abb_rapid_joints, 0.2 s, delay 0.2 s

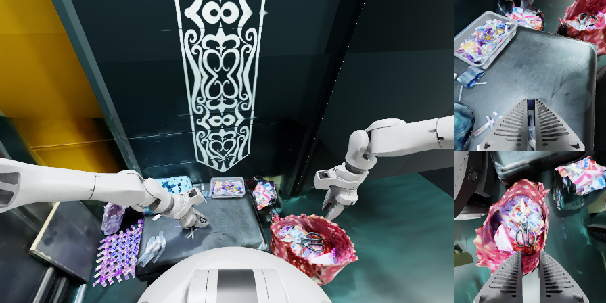R joints 56 -61 -140 -99 31 -32 45, 456 -371 341, 0 0 -100, 99 -13 0, 33. L joints -21 55 116 -98 -63 22 -7, 476 116 241, 24 -43 -87, -87 -50 0, 11. Base. Camera 44 24 972, 78 0 -62, 0 -100 0
T_ROB_R: MoveAbsJ [56.1,-60.9,-140.5,-99.4,30.7,-32.2,44.6], vmax, fine, tool0;
T_ROB_R: g_MoveTo 33.4;
T_ROB_L: MoveAbsJ [-21.0,54.8,115.6,-97.7,-62.5,21.7,-6.6], vmax, fine, tool0;
T_ROB_L: g_MoveTo 11.2;
Set_base [0.0,0.0,0.0];

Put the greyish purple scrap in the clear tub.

T_ROB_R: g_MoveTo 35.7;
T_ROB_L: MoveAbsJ [-22.0,52.6,111.7,-97.5,-71.4,26.5,-1.9], vmax, fine, tool0;
T_ROB_L: g_MoveTo 9.8;
Set_base [0.0,-0.2,0.0];
